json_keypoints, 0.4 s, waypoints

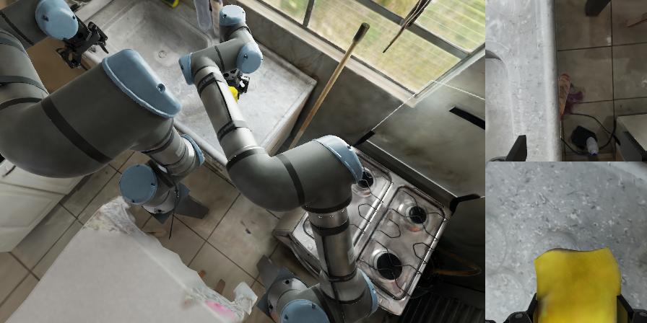R 461 327 996, -21 -8 -97, -46 88 3, 68. L 220 705 1143, 1 2 -100, -100 3 -1, 88. Camera 91 -25 1821, 22 17 -96, 61 -79 0
{"right": {"points": [486.6, 336.5, 1113.1, 481.2, 288.2, 994.9, 440.5, 365.7, 997.6]}, "left": {"points": [218.7, 702.7, 1262.7, 166.0, 706.8, 1142.3, 273.6, 704.0, 1143.2]}}

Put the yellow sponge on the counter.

{"right": {"points": [474.9, 395.0, 1092.4, 466.4, 361.0, 975.2, 440.7, 401.4, 975.1]}, "left": {"points": [218.6, 702.2, 1262.6, 165.9, 706.6, 1142.2, 273.5, 703.8, 1143.1]}}
